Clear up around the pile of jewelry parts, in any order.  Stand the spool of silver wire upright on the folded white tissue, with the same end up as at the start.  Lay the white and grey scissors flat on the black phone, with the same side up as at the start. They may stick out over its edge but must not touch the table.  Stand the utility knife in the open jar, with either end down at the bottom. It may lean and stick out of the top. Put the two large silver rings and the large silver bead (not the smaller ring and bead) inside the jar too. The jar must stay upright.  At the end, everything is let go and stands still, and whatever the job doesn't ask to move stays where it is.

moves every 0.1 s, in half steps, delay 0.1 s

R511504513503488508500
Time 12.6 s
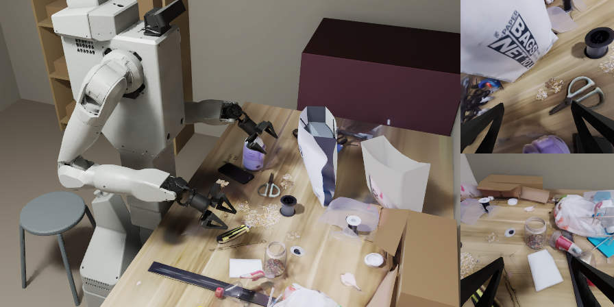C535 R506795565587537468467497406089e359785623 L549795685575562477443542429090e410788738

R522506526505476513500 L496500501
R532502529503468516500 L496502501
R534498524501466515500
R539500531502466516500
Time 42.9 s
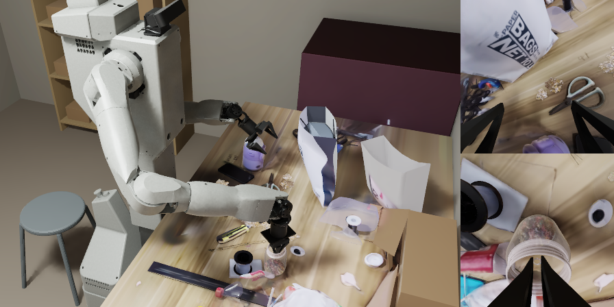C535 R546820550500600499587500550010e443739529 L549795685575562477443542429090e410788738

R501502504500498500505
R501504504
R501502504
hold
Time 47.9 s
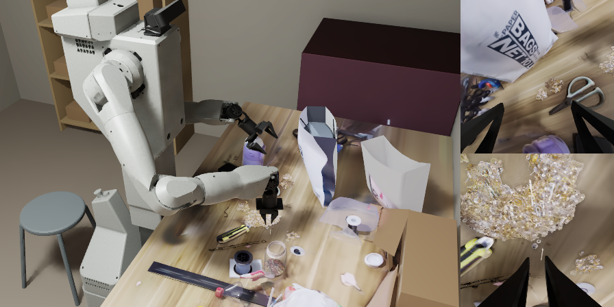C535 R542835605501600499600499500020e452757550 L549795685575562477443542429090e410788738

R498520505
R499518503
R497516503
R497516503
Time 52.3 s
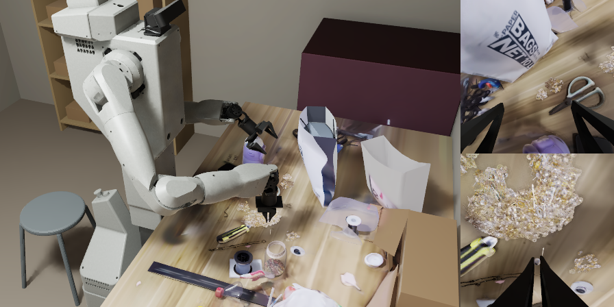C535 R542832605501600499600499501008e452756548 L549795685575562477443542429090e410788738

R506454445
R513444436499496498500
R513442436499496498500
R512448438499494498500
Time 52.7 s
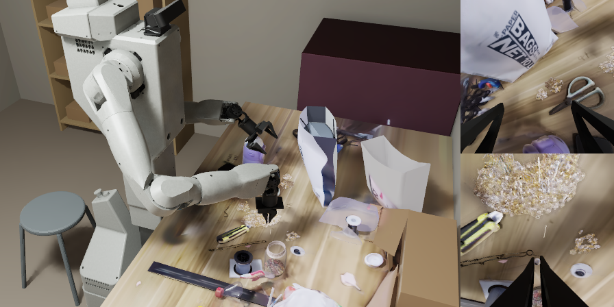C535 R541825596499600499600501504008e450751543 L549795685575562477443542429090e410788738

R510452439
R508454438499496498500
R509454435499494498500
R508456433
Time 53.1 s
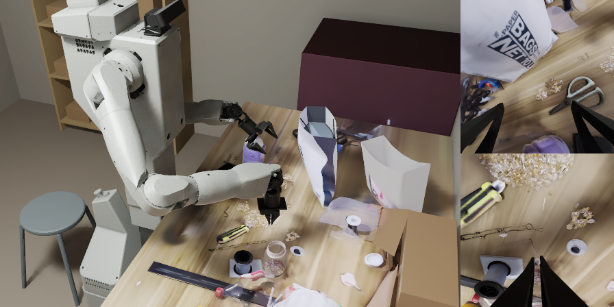C535 R542817584499600499600501507008e447746536 L549795685575562477443542429090e410788738

R510458433499496498500
R510460433499494498500
R509464431
R509468429499496498500
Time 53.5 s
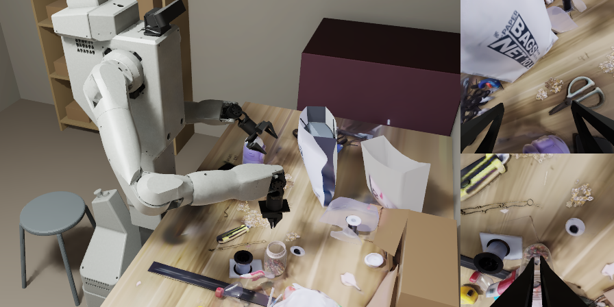C535 R543810572500600499599500512008e445741531 L549795685575562477443542429090e410788738

R507480453
R506488457500498500500
R507492459502496499500
R506492457500496500500
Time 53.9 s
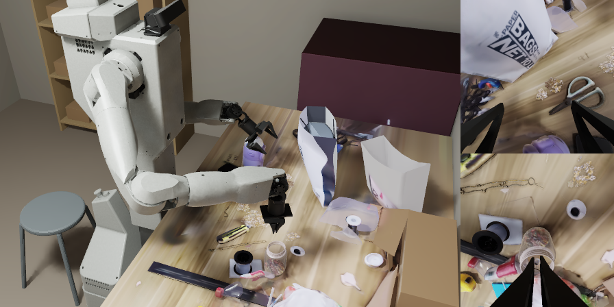C535 R544806562500600499599500514008e442737528 L549795685575562477443542429090e410788738

R504492471e500480489
R508496474499498498500e501482491
R511496477
R509498478
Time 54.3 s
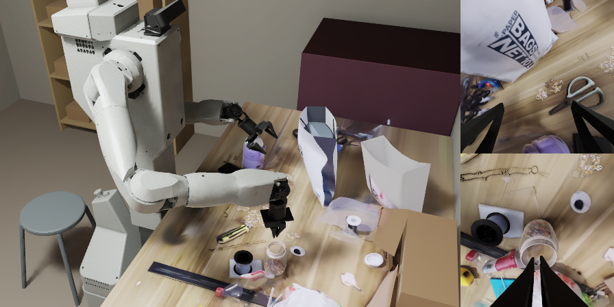C535 R544806557500600499599501516008e442735526 L549795685575562477443542429090e410788738

R504502482502498499500
R505502483
R507502483499498498500
R507502485
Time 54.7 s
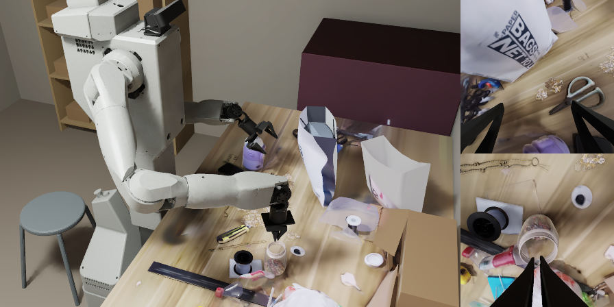C535 R545807553499600499599501517008e442734526 L549795685575562477443542429090e410788738

R505502485
R505500490
R502498495
R504498499
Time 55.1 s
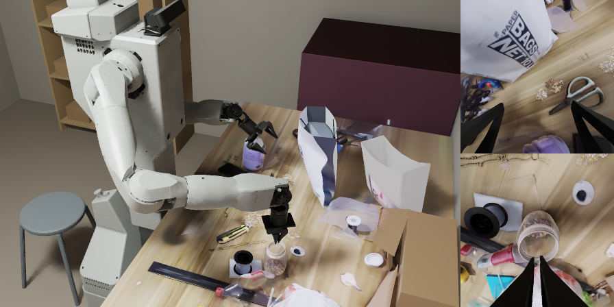C535 R545807551500600499599500517008e442734526 L549795685575562477443542429090e410788738

R504498501
R504498501
R504498501
R503498501
hold
R503524501
R503542503
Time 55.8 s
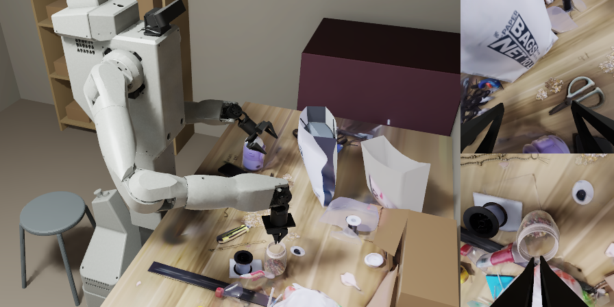C535 R546808551501600499598500517008e442735526 L549795685575562477443542429090e410788738

R499540503
R495540510
R498534507
R502528506
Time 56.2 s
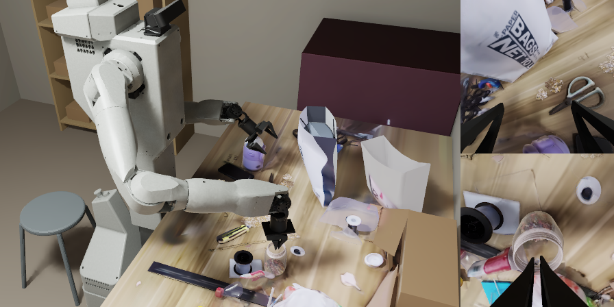C535 R546814550501600499599500517008e442737527 L549795685575562477443542429090e410788738

R501524502
R499518503
R498516505
R499516504
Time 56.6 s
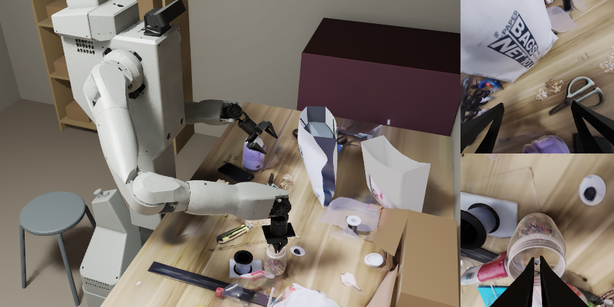C535 R546818550501600499599499517008e443738529 L549795685575562477443542429090e410788738

R499518504
R497520503
R497516503
R499510503
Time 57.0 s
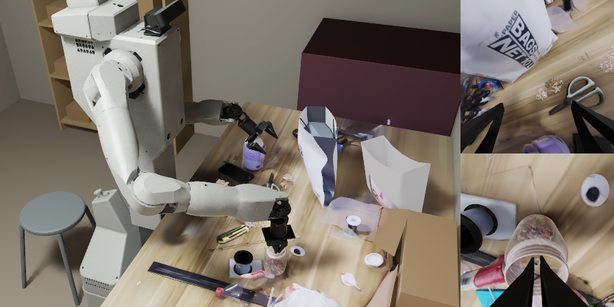C535 R546821550501600499599499517008e443739529 L549795685575562477443542429090e410788738

R499504504
R501502504500498500505
R501502504500498500505
R499502504
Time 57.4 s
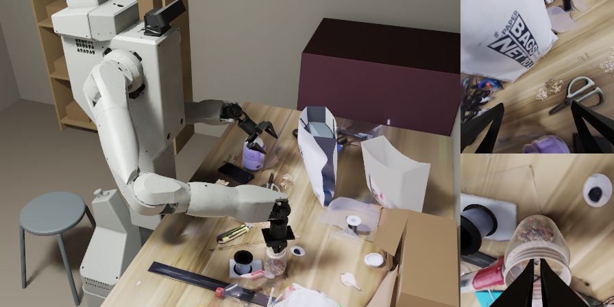C535 R546821550501600499598500517010e443740529 L549795685575562477443542429090e410788738

hold
hold
hold
hold
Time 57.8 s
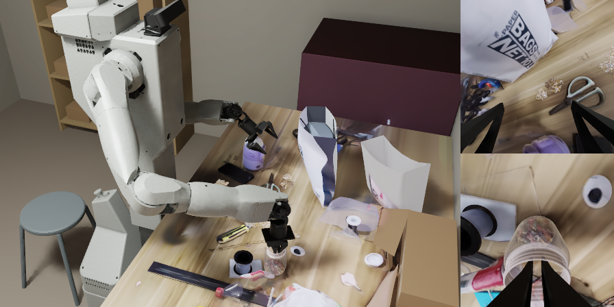C535 R546822551501600499598500518011e443739529 L549795685575562477443542429090e411788739

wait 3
R500482500500500500496 L502510495505510507500
R500462500 L507518491512520515500
R501438497 L513522493517526517500
R504420492 L525512498517526513500e579500544
R507434489 L520506501512518509500e544506505
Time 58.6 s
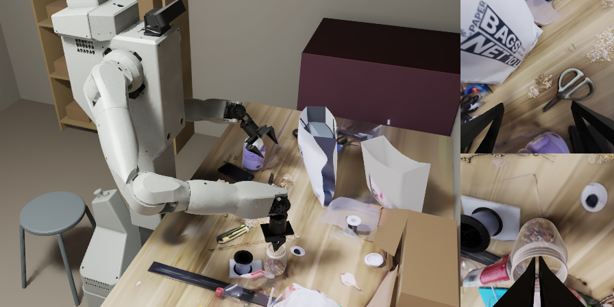C535 R545816552499600499598501519005e442738528 L548800683564572471429539441090e419787747

R506466492 L513512493508516512460
R501492496 L508520487510524516460
R491506499 L513526493517530517471
R494504500 L525520504518528515492e582492526
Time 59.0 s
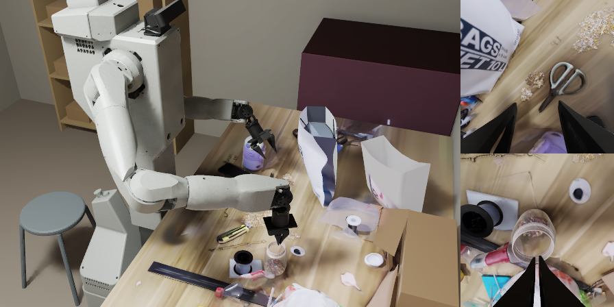C535 R547809551502600499598499518005e442735526 L548805680550580467417534456050e430786752

L524516502518526515500e575496507
L516522490515526518500
L507528485514530521500
L520528501516528515500e572488506
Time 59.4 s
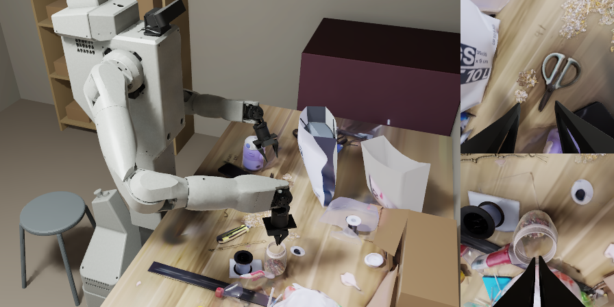C535 R546809551501600499598499518005e442735526 L549810678531590468406525478046e445785756

L523528505516526515500e565494492
L515532495515526518500
L507532489513526519500
L513524502513522512500
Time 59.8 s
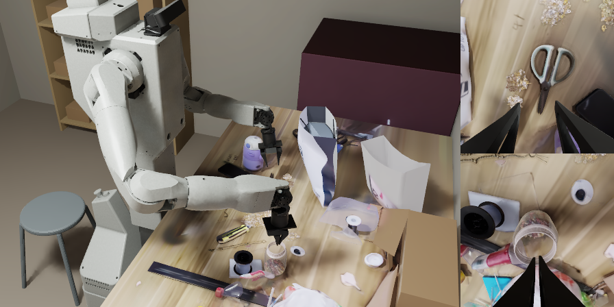C535 R546809551501600499598499518005e442735526 L550818677513596474401513499046e458782757

L517516505510516509500
L511506502506510504500
L506508498504508505500
L502512499505510507500
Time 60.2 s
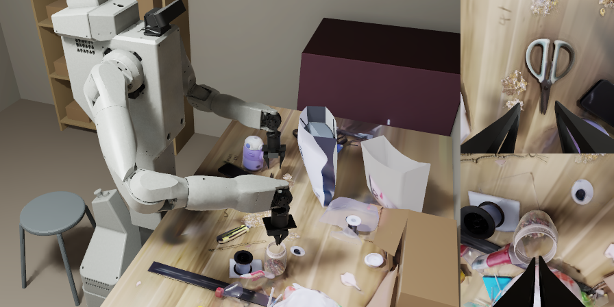C535 R546809551501600499598499518005e442735526 L552821678505598478401507510046e466780757

L498516501505510509500e534482513
L504510501505510507500e538478518
L511508507506510504500
L513506508505506502500
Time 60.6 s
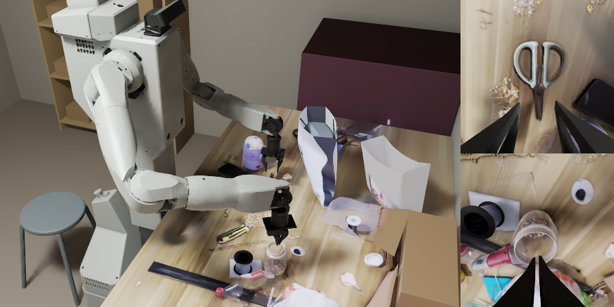C535 R546809551501600499598499518005e442735526 L550824676497598481402500518046e470778759

L508502504
Le514490510
Le510490511
L505498502
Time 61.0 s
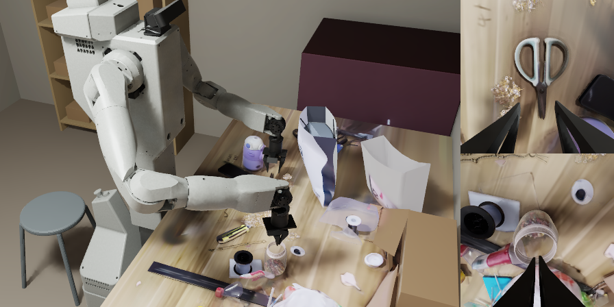C535 R546809551501600499598499518005e442735526 L551825677495598483402499520046e473777759

L508496504
L507496502
L503498501
hold
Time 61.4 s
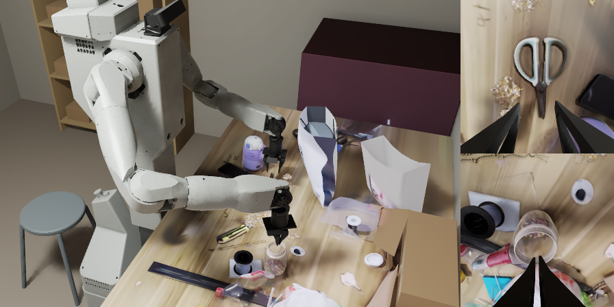C535 R546809551501600499598499518005e442735526 L551825677495598483402499520046e474776760

hold
L498522507
L494544513
L488562515
L481566513e483504506
L479562507e487504505
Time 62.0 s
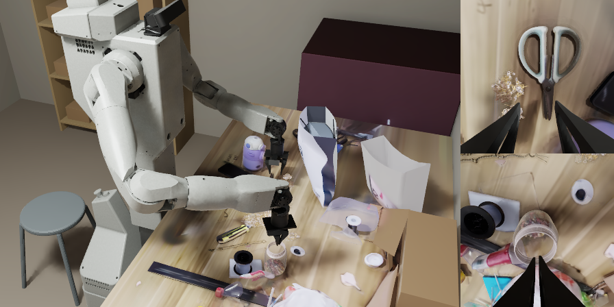C535 R546809551501600499598499518005e442735526 L554831679499599483402502519046e473776760

L484550503
L492534503
L496524499
L492514494
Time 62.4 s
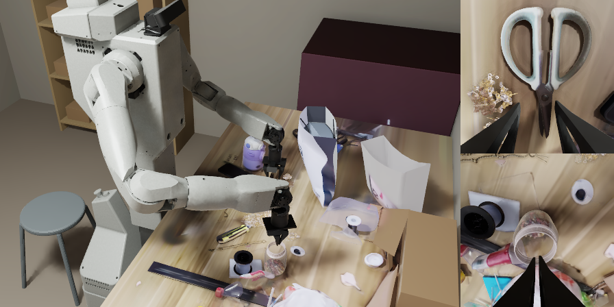C535 R546809551501600499598499518005e442735526 L552840681497599484402500519046e471777760

L492508494
L492506496501500502464
L493504498501500502464
L494504496498500501477
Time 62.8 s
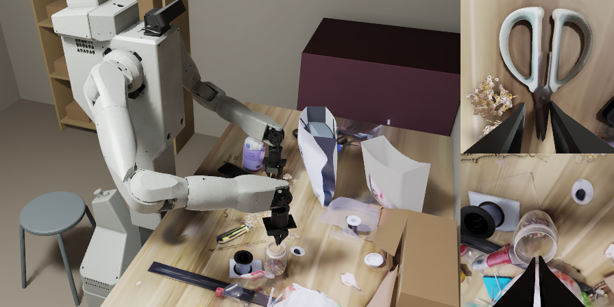C535 R546809551501600499598499518005e442735526 L552840681497599483402500519025e471777759

L495502498498500501493
L495502498500500500494
L495502498500500500494
L496488499
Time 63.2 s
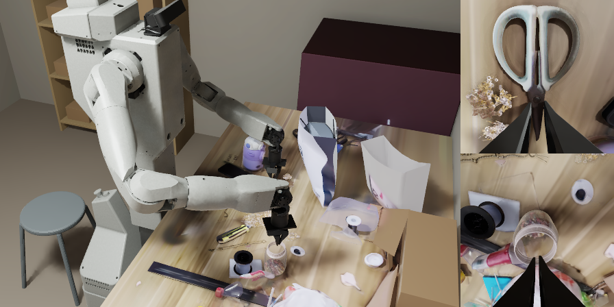C535 R546809551501600499598499518005e442735526 L552840680497599483402501519017e470778759

L496472499
L501450502
L507436502
L510454505
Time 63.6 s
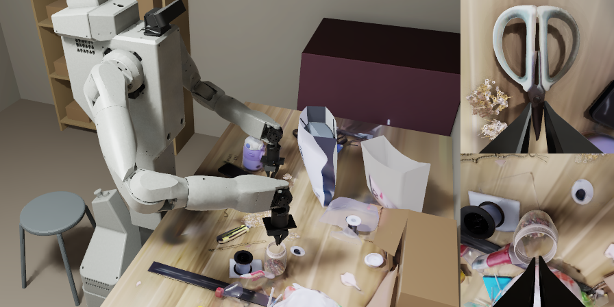C535 R546809551501600499598499518005e442735526 L549836679496598483402499520017e470777760

L510478505
L507492502
L507494502
L507494502
L506494500
L504494501
L504496501
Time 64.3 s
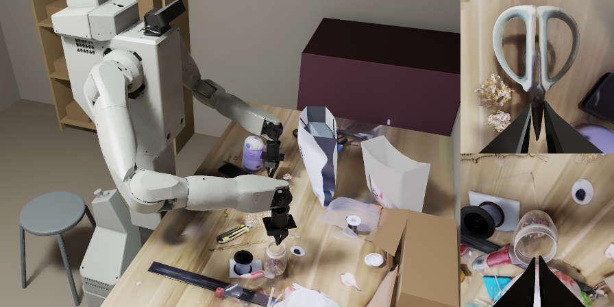C535 R546809551501600499598499518005e442735526 L549833680496599483402500520017e471776762

hold
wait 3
L478498491501492502490
L455494482501482502490
L436494476500476500490
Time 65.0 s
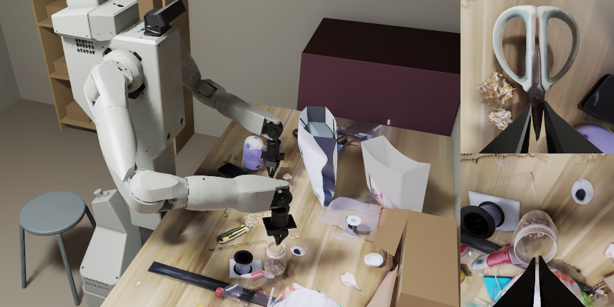C535 R546809551501600499598499518005e442735526 L549831679498599483401500515017e470776762

L424502476498474501490
L417508483499472503490
L416504485499472503490
L427498497500468500490e387540462
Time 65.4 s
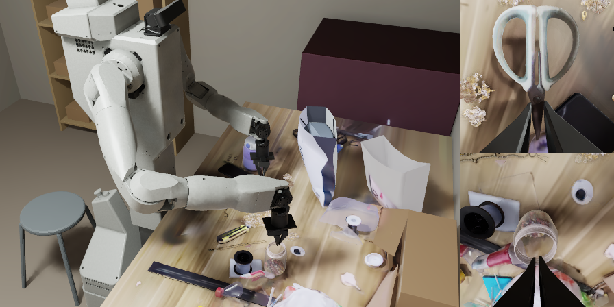C535 R546809551501600499598499518005e442735526 L537829676500598483400499495017e460779762

L427498503500466500490e350556424
L418502508498462501490e317558393
L398504511498456505490e295550373
L393506528498452505490e279536358
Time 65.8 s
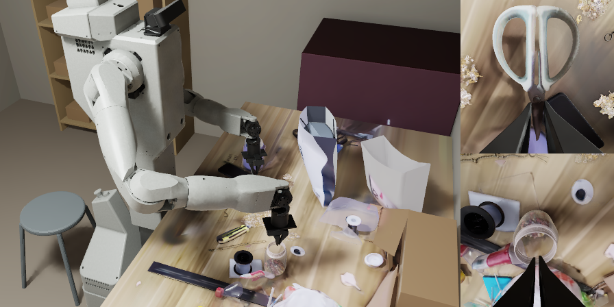C535 R546809551501600499598499518005e442735526 L530828677506598484402502479017e443785754

L396504548499446504490e275518351
L400504565499444503490e280502354
L396506577499442504490e283488357
L409508566499452504490e318484365
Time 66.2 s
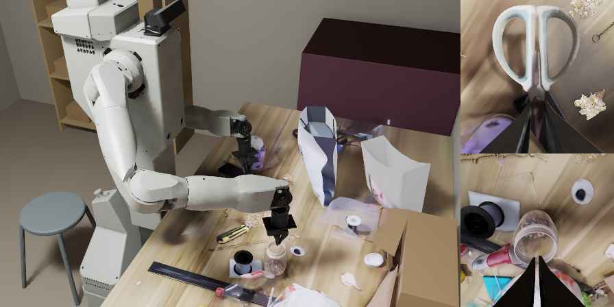C535 R546809551501600499598499518005e442735526 L521827680509598483408502462017e422789741

L414510573502454506490e337476371
L424508572502458506490e359472378
L432506567501464504490e384472389
L448506546501474504490e416476407
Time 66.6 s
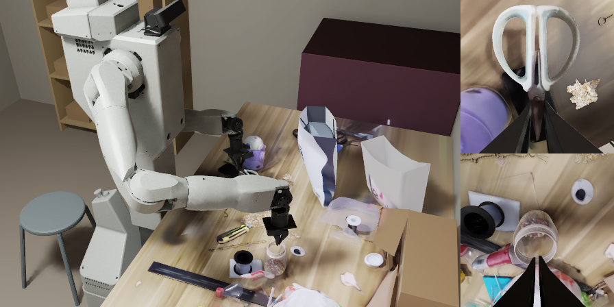C535 R546809551501600499598499518005e442735526 L513828689511598485417501445017e404788726

L458506532499482503490e440480426
L473504518498488501490
L483502512498492501490
L491500516500494500490
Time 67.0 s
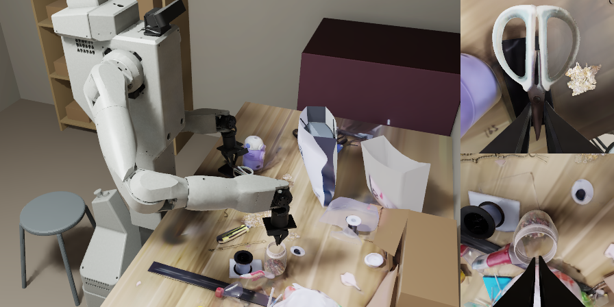C535 R546809551501600499598499518005e442735526 L506829695511598486424499435017e393784714

L491500516500494500490
L490500512500494500490e486494478
L489500510500494500490e487494475
L488502508
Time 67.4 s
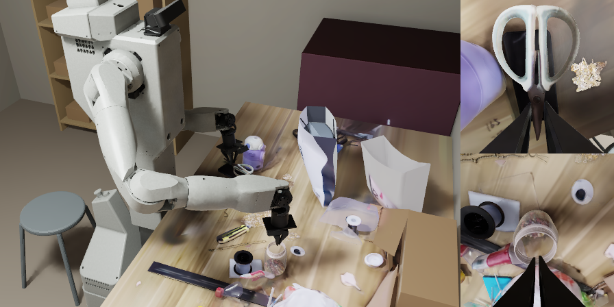C535 R546809551501600499598499518005e442735526 L506829698512598486427499432017e392784713

L491502505
L496502506
hold
hold
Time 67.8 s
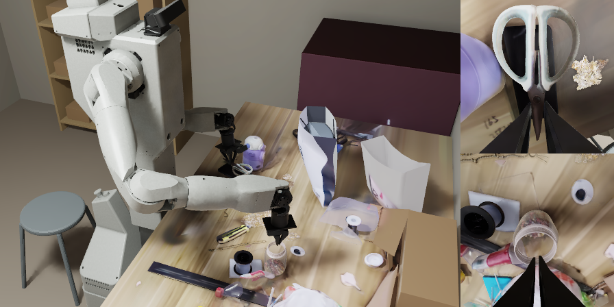C535 R546809551501600499598499518005e442735526 L505829699512598486427499431017e390783711

hold
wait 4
L491512505
L484524510
L478530510
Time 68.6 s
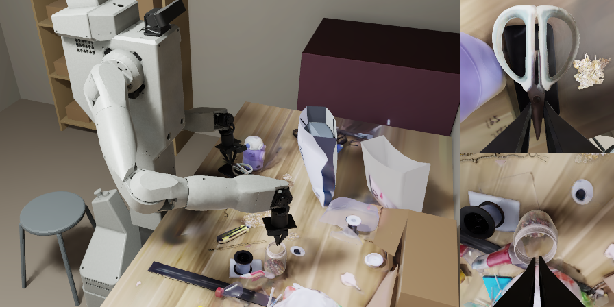C535 R546809551501600499598499518005e442735526 L505830700513598487427501432017e389783711

L483524506
L491518503
L494516502e498498511
L495516504e497498514
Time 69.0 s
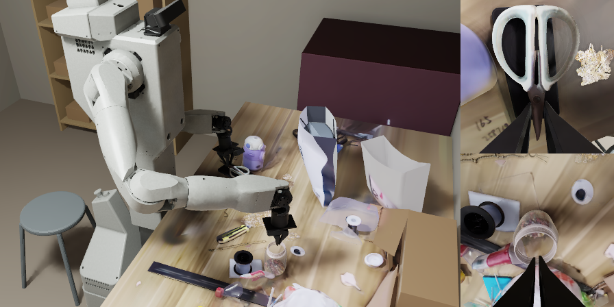C535 R546809551501600499598499518005e442735526 L502834701513598487427500432017e387781711

L493514505
L493518505
L496518499
L497518499
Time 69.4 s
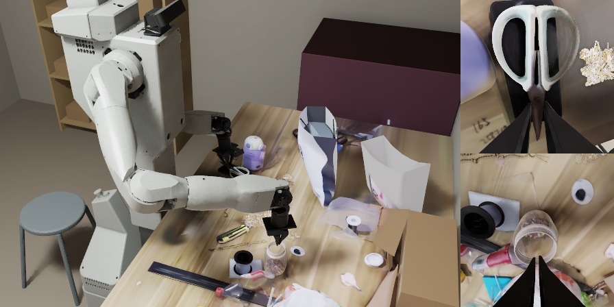C535 R546809551501600499598499518005e442735526 L502836702513598487427500431017e386781712

L497510497
L499504498
L499504498501498502529
L499504498501500502529
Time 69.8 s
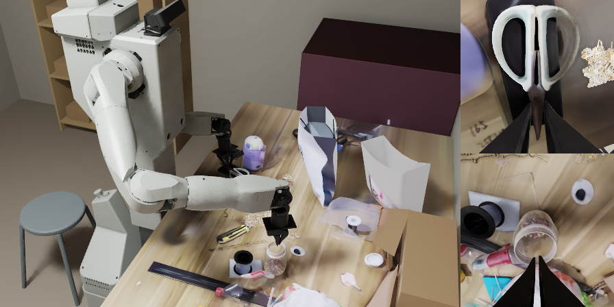C535 R546809551501600499598499518005e442735526 L502837702513598487427500432019e386781712

L499504498499500503522
hold
hold
hold
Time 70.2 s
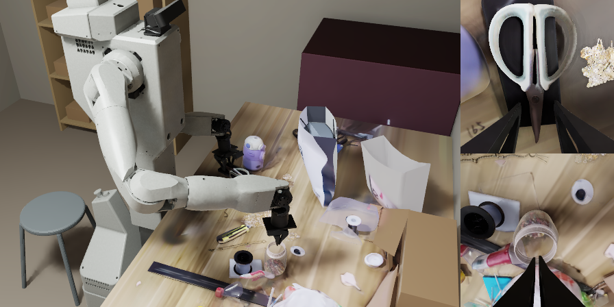C535 R546809551501600499598499518005e442735526 L501838702512598487427499432044e386781712

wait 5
R486496520500496500500 L498472501
R470492540500494500500 L496442501
R464494547501492502500 L492424507
R466500542501492502500 L484424508
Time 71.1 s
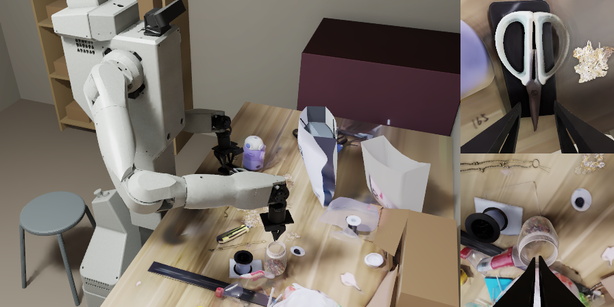C535 R543807556501600499598499521005e440735525 L501831702511598486428498431044e386781713

R470500536500494500500 L469430509
R481498519 L479456506
R480500522500496500500 L483454506501500497540e482490496
R477500530 L477444506502500499540e480488492
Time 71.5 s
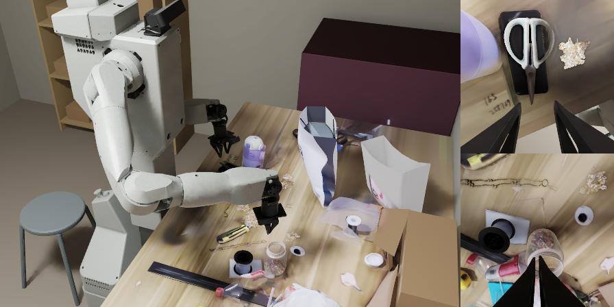C535 R539807563501600500597499524005e438735524 L497820703511598486427499431051e382779718

R470502536498496501500 L473426503499500498533
R478504527 L482452504499500498514
R474504535501494502500 L493482505502500499505
R465504544500494500500 L498498505e497498473
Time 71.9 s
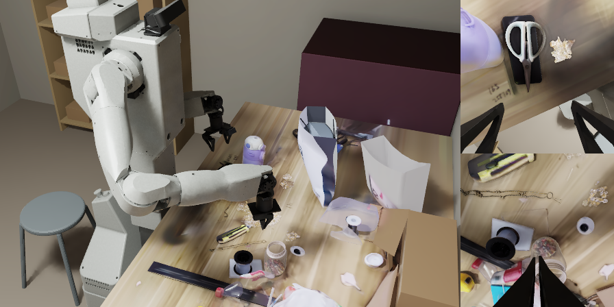C535 R534807569501600500596499526005e436735524 L493809703512598486427499431090e380777717

R456506554500492500523 Le497498469
R452512562501492502523
R454512561501492502514
R456512560500492500500
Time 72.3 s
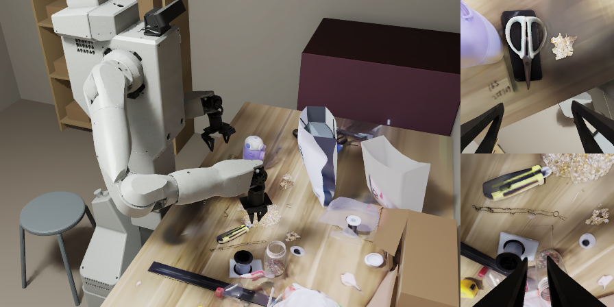C535 R526808579501600500595499531026e434737524 L492810704511599487428499431090e379777714

R458512560500492500500
R458514560500494500500
R458516560500494500500
R456516562502492499500
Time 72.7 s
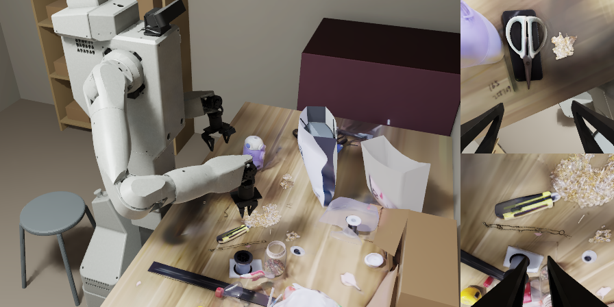C535 R518810589501600499594500534027e433739525 L492810704511599487428499431090e379777714

R457518564503492501500
R459518564500492500500
R459518564500492500500
R458518566502492499500
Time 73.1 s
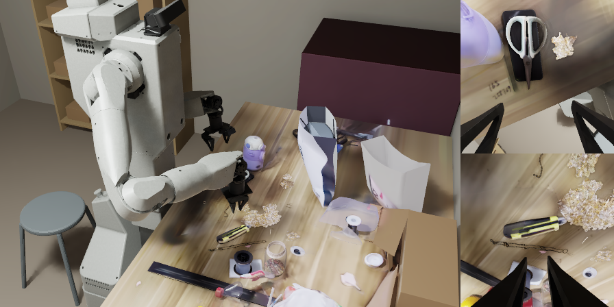C535 R510813600501600499592500538027e432742526 L492810704511599487428499431090e379777714

R459518564502492499500
R458520562502492499500
R459520564502492499500
R461520563500492500500
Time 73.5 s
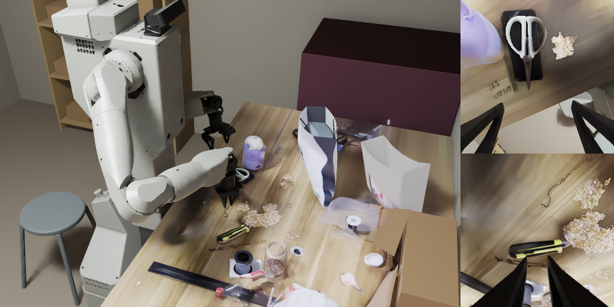C535 R501817611501600499590500543027e433746529 L492810704511599487428499431090e379777714

R461522563500492500500e516520522
R462522565502492499500
R463520562502492499500
R465520561502492499500
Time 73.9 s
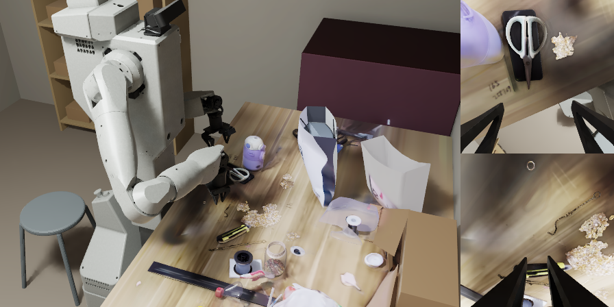C535 R493822622500600498588501547027e435750533 L492810704511599487428499431090e379777714

R463524562502492499500
R459526564502490499500
R462524560502490499500
R469520551502492499500e489542534
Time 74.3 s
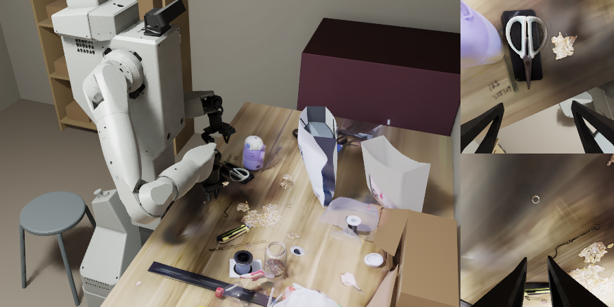C535 R486826632500600499585500552027e436755538 L492810704511599487428500431090e379777714

R479516542e484540531
R480514526
R478512523501496504500
R490508519
